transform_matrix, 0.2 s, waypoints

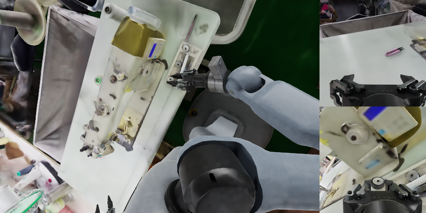R 248 -243 35, 84 39 -37, 5 -74 -67, 31. L 295 452 111, 75 -29 -60, -36 -93 0, 103. Camera 55 -367 743, 24 32 -91, -85 -39 -36
right matrix: 0.541 0.050 0.840 0.248 -0.544 -0.740 0.394 -0.243 0.641 -0.670 -0.373 0.035; gripper: 0.031
left matrix: 0.558 -0.359 0.748 0.295 -0.214 -0.933 -0.289 0.452 0.802 0.001 -0.598 0.111; gripper: 0.103

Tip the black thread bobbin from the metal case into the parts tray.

right matrix: 0.399 -0.372 0.838 0.248 -0.915 -0.093 0.394 -0.243 -0.069 -0.924 -0.377 0.035; gripper: 0.020
